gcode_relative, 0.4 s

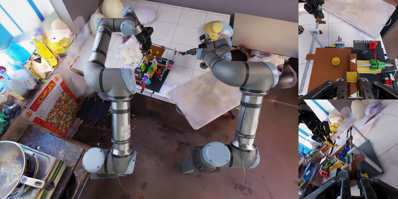R 739 -259 150, 7 93 -35, 63 -31 -71, 17. L 734 -7 193, -22 -43 -88, -89 46 0, 21. Camera -122 18 1068, 47 0 -89, -4 -100 -2

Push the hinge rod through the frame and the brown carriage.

T1 G91 G1 X3.9 Y7.3 Z0.0 A0.0 B0.0 C0.0 S0.2
T2 G91 G1 X0.0 Y0.0 Z0.0 A0.1 B-0.1 C0.0 S0.1
